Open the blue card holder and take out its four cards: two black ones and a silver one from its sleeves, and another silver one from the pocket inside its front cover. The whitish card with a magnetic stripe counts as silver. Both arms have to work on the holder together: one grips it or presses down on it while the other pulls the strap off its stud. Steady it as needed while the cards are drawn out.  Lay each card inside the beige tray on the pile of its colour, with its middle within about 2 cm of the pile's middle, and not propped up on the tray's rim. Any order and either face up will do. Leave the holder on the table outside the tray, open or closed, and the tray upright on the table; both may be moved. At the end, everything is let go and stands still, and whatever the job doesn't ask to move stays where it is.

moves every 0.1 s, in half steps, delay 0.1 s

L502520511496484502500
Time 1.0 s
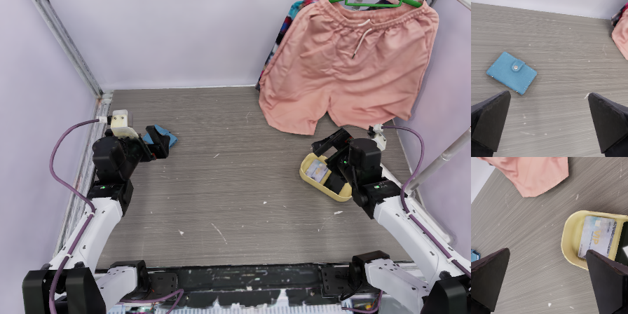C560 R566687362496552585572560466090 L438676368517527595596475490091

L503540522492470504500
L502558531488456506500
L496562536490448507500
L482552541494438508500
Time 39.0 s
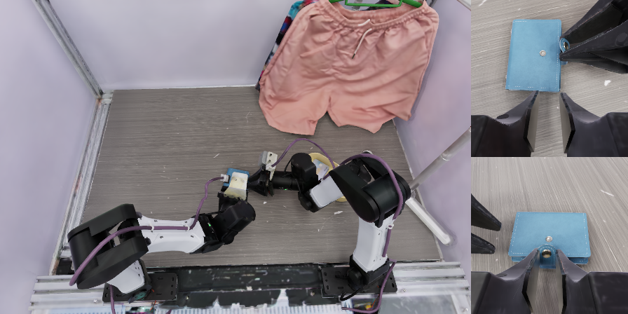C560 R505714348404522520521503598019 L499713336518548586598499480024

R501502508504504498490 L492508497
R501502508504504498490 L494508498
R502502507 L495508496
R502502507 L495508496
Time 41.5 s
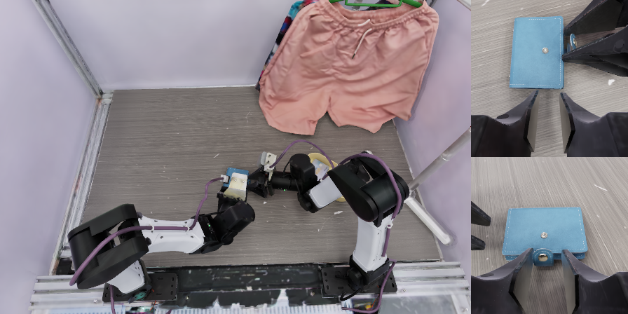C560 R505716350406524524525500597034 L498713335517548586598501480024

R498494496
hold
hold
hold
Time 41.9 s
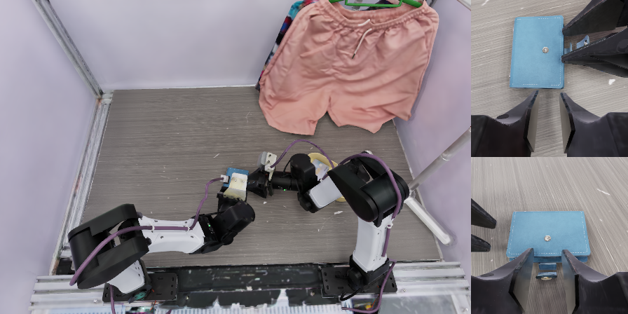C560 R505715349405522522523501597034 L498713335517548586598501480024

hold
hold
hold
R500498503
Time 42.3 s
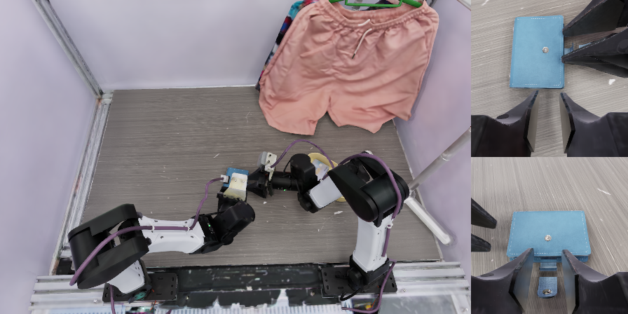C560 R505715349405522522523501597034 L498713335517548586598501480024

R500498503
R500498503
R500498503
R500498503
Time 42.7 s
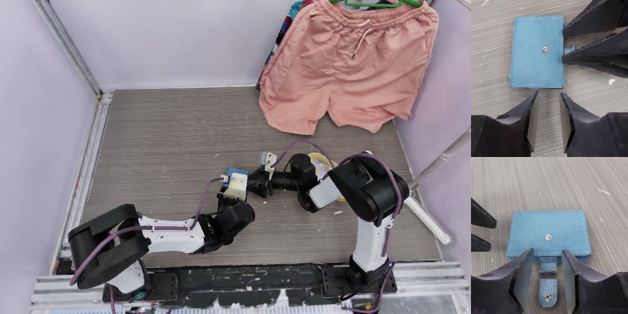C560 R505715349405522522523501597034 L498713335517548586598501480024

R500498503
hold
R506500502499500492500 L503500500502506514500
R510504500496500482500 L503500500505514526500
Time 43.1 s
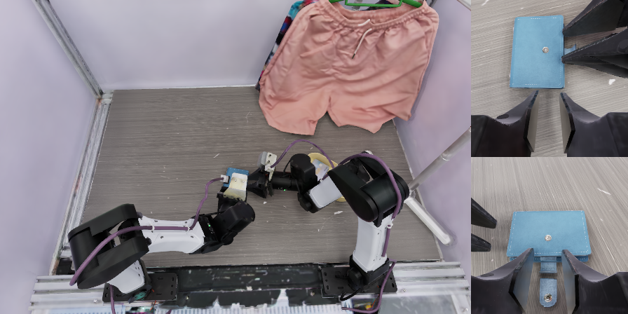C560 R505715349405523522523502597034 L498714335517549586598501480024

R513506499495500474500 L503500500507520538500
R513508499495500469500 L509494502512524541500
R513516502495498466500 L511486505514524542500
R515524496493498462500 L514482508515526543500
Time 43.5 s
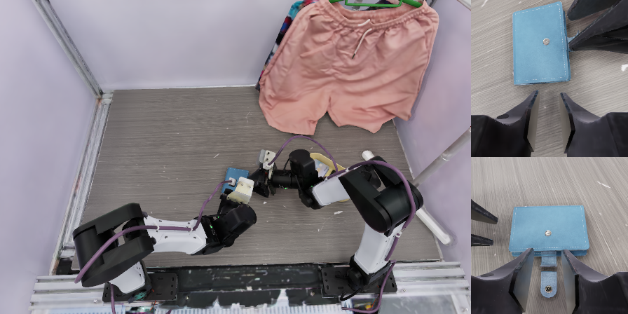C560 R507714349408531522524502597034 L497716334516551585594518471024

R513530492490496456500 L515478511518524543500
R512532491488496452500 L513476512518524543500
R512532491488496449500 L513478512518524543500
R514534491487498446500 L513476512518522543500
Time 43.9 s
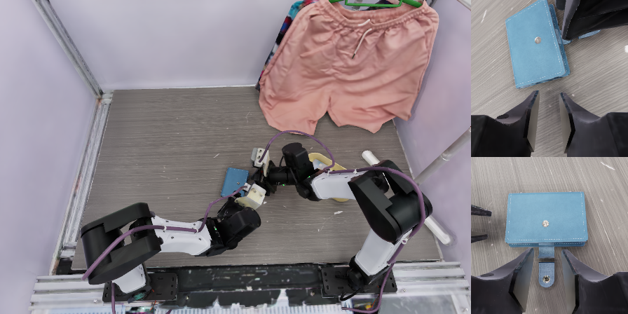C560 R508716350415548520524501597034 L497717333517551584583539459024

R515538489491498459500 L513474512520522544500
R513538489494498471500 L513474512520522544500
R510540490496498482500 L511474513520522544500
R504538495498496489500 L511476513520522544500
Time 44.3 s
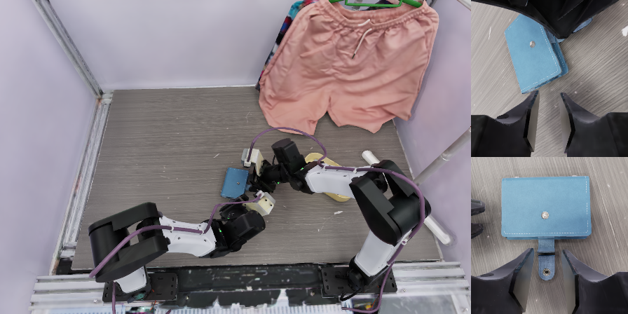C560 R509719349424562519524501597034 L498717334517551584566558451024

R498532496498496493500 L513474512521522543500
R496530495498496493500 L516474512519524541500
R495522496499496494466 L518472513520524540500
R495518496501496496466 L519470514522524538500
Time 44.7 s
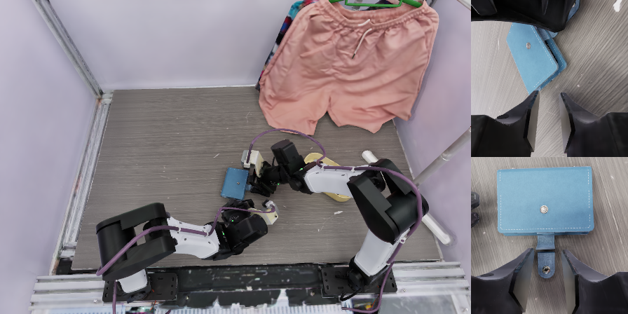C560 R510721349425564518525501597029 L497718333517551584543573447024

R495518496500494497478 L519470514522522538500
R495518496500494497482 L521472513522522538500
R495518496500496497482 L519472511522522538500
R495518496498496496482 L519472511520522537500
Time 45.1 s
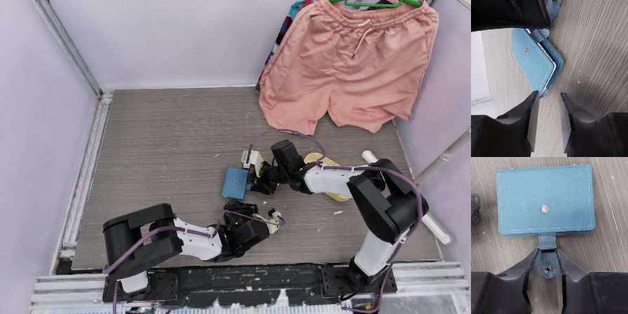C560 R510721349426564518524500597019 L498718334517551585518583447024

R495516496 L519470511520524537500
R496514495 L519472511519524539500
R499512494 L517482515517516527500
R499510494 L514490515514508515500
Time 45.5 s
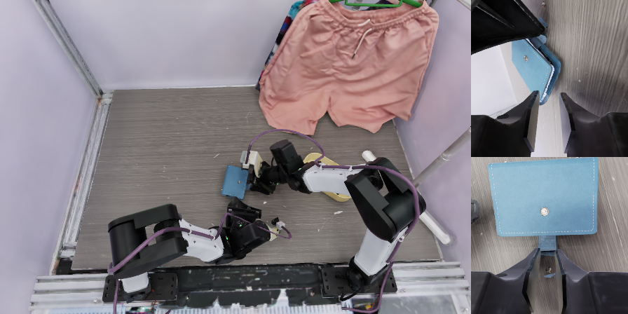C560 R509722349426564518523500597019 L499718334518550585494587450024

R499508494 L513494517512502504500
R499506494 L513492517510498497500
R499506494 L511492518509498494500
R499506494 L511494518508496493500
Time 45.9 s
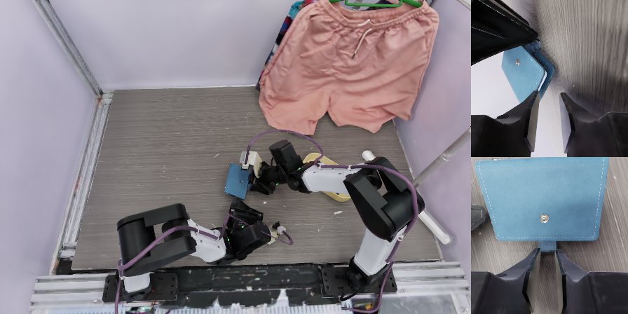C560 R509723349426565518523500597019 L500720335518550585486587452024

R499504494 L513494517508496493500
R499504494 L511490515508496493500
R499504494 L509484514507496490500
R499504494 L509482514507496490500
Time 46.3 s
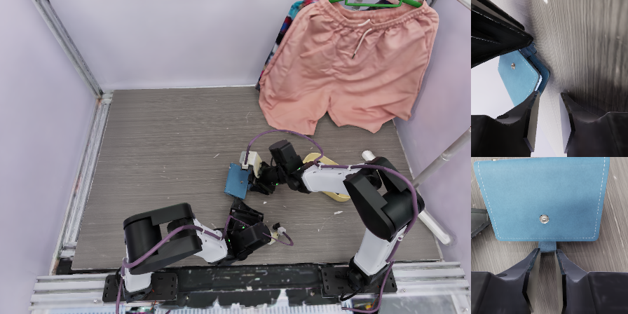C560 R509723349426565518523500597019 L500721335518549585485587453024

R499504494 L508482513506496492500
R499504494 L508484513506496492500
R499504494 L506484512505496494500
R499504494 L506486512505496494500
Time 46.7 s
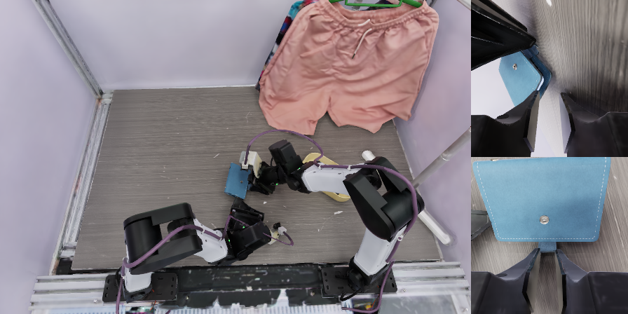C560 R509723349426565518523500597019 L501721335519548585486587454024

R500504493 L505486511505496494500
R500504493 L506488509504496495500
R502504491 L504488508504496495500
R502504491 L502490507
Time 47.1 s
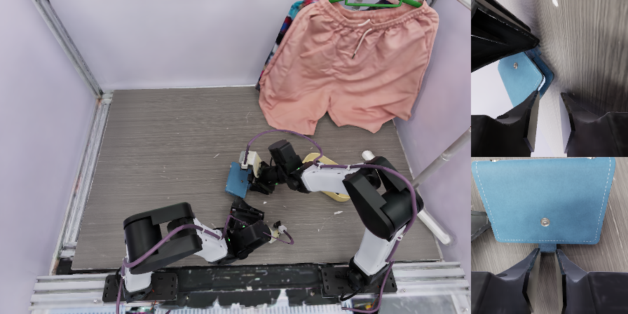C560 R509723350427565518523499597019 L501720336519547586487588454024

R503502490 L502494504
R501502488 L500496503
R501502488
R501502488
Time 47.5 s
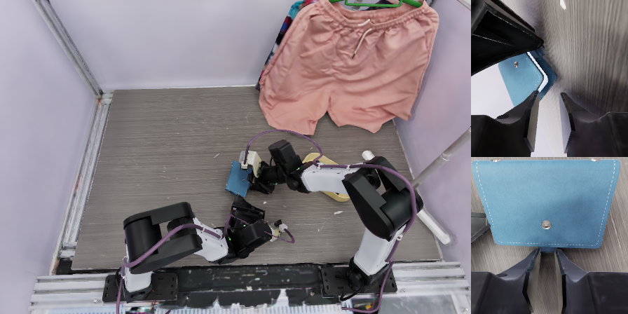C560 R509723350427565519524498597019 L501720337519547586489588455024

R501502488
R501502488494498501514
R501502488496498502512
R501502488496498502511
R505502496 L502506494
R506502499 L504510491496506502500
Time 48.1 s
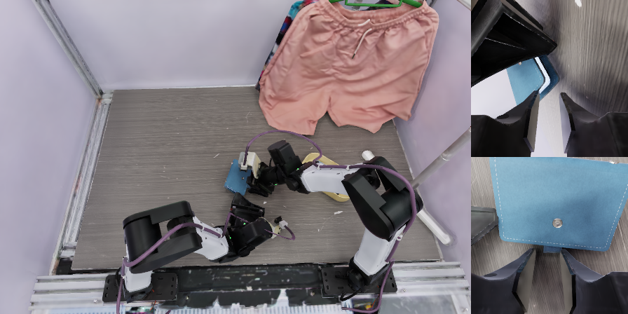C560 R508723349426565517522500597031 L501718338517544588491590457024

R504502498 L504510491496506502500
R504502498 L504510491496506502500
R506502499 L504510491496506502500
R504502498 L503510492496506502500
R504502498 L500510493496504502500
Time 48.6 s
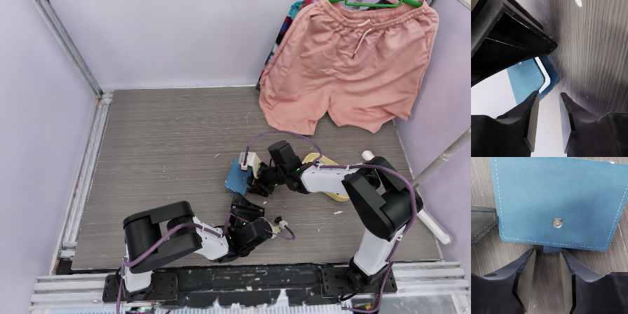C560 R508723349426565517522499597031 L501718338517544588491590457024

R504502498 L499510494496504502500
R504500498 L499508494
R503500500 L499508494
L498506496
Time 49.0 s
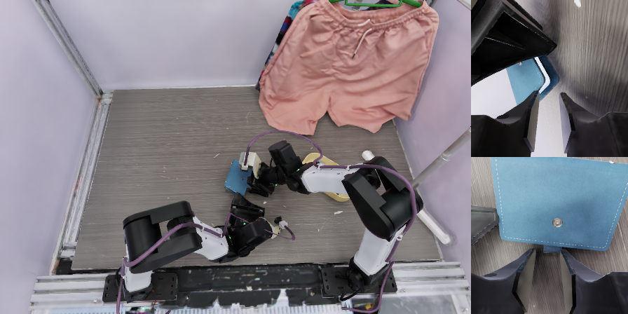C560 R508723349425564517522499598031 L501718338517544588491590457024

L498504496
L497502498
L496500499
R505500504 L493498500
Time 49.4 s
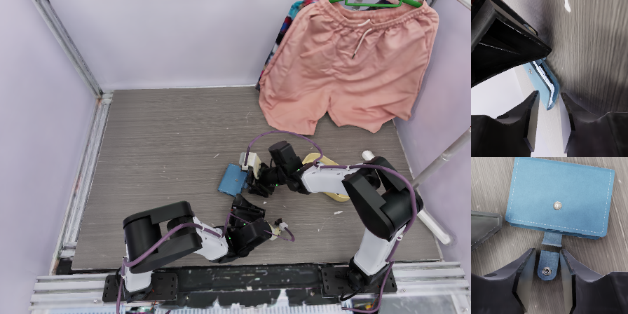C560 R508723348425564516521500598031 L502719337520547586490589455024

R504500505 L493498500
R504500505 L493498500
R504500505 L494498501
R504500505 L493498502
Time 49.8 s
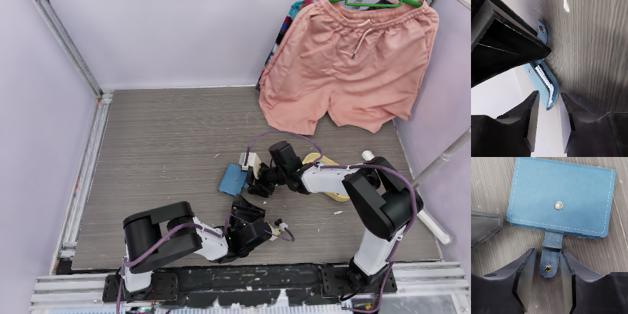C560 R508723348425564516521501598031 L502720337520547586490588455024

R504502505 L493498502
R502498507502512497500 L492496501503506502500
R501496508502520497500 L490494503502514501500
R500494510502526497500 L490490503502522501500
R498492513504530498500 L504480508501528496500
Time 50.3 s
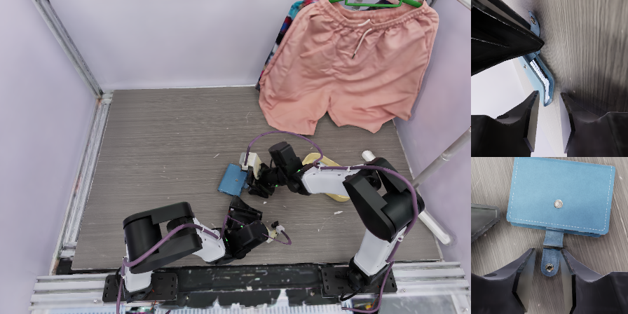C560 R509723348426565518525502597031 L499721336520547586484588455024

R494496515503524500500 L511476515500524490500
R494498515504518501500 L513478519501516488500
R493500517504512501500 L515482521501512488500
R493500517507508500500 L513486519501508488500
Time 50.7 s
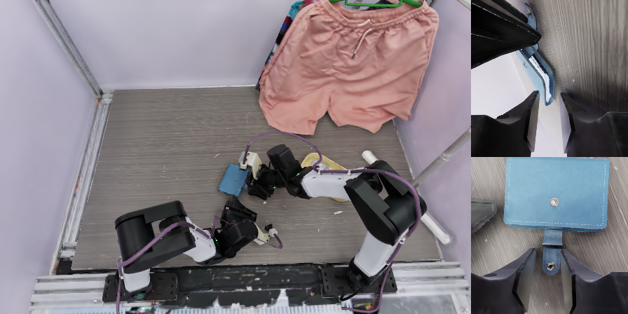C560 R509723347429566524534503594031 L497720337526548584480588457024

R494500515507504500500 L511488515500506490500
R492500514507502500500 L512488511500506490500
R492500514507502500500 L514490508500506490500
R492500514508502499500 L512490507499506492500
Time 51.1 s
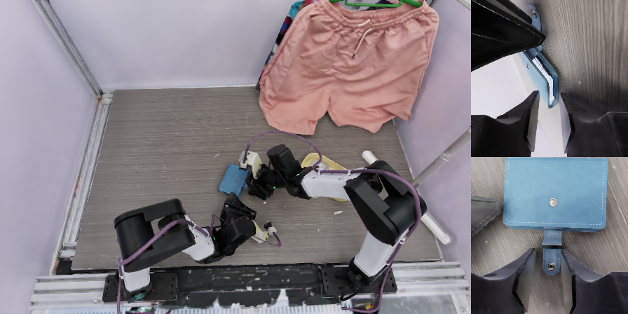C560 R509723348429566524535504594031 L497720338528547584480588457024

R492500514507502500500 L512490507499504492500
R493500512507502500500 L511490505499504492500
R495500514506502502500 L511490505499502492500
R496500512 L509488504500502493500
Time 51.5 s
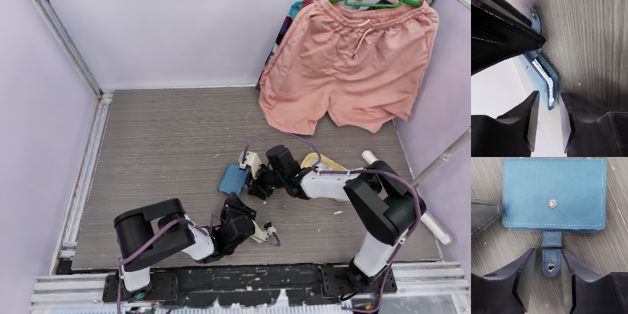C560 R508723348430566525536502593031 L497720339529547583480588457024

R497500510 L508490503
R498500506 L506494502
L502498501
L502498501
